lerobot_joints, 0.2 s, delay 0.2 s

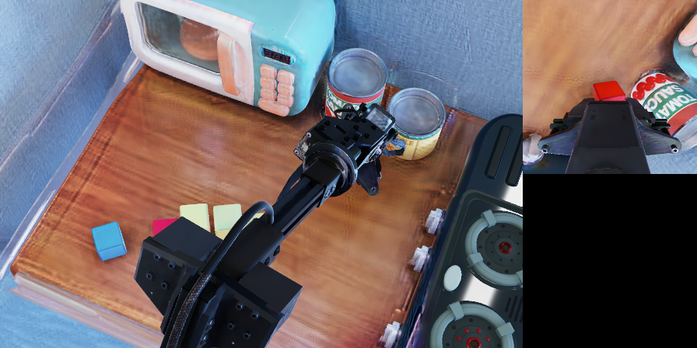R joints -5 38 -6 13 37 -146, 464 -26 33, 36 8 -93, 68 66 32, 33. Camera 15 -130 862, 41 21 -89, 45 -89 0
{"j1.pos": -5.3, "j2.pos": 37.6, "j3.pos": -6.4, "j4.pos": 12.7, "j5.pos": 37.3, "j6.pos": -145.9, "grip.pos": 64}

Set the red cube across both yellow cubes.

{"j1.pos": -5.3, "j2.pos": 33.2, "j3.pos": -8.4, "j4.pos": 11.0, "j5.pos": 42.8, "j6.pos": -144.6, "grip.pos": 0}
